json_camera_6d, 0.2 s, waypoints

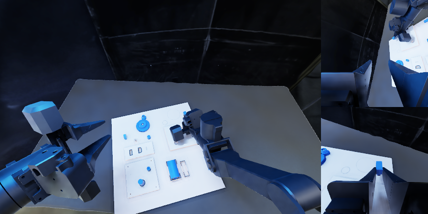R 111 41 573, -26 -44 86, 93 -36 9, 9. L -123 51 286, 53 -41 74, 21 91 36, 33. Camera 561, -4 -57 -82
{"right": {"position": [0.111, 0.041, 0.573], "rotation": [-0.266, -0.821, -0.505, 0.929, -0.358, 0.092], "gripper": 0.009}, "left": {"position": [-0.123, 0.051, 0.286], "rotation": [0.820, 0.038, -0.571, 0.206, 0.912, 0.356], "gripper": 0.033}}

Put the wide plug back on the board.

{"right": {"position": [0.132, 0.039, 0.599], "rotation": [-0.150, -0.864, -0.481, 0.966, -0.232, 0.114], "gripper": 0.000}, "left": {"position": [-0.123, 0.051, 0.285], "rotation": [0.820, 0.038, -0.571, 0.206, 0.911, 0.356], "gripper": 0.034}}
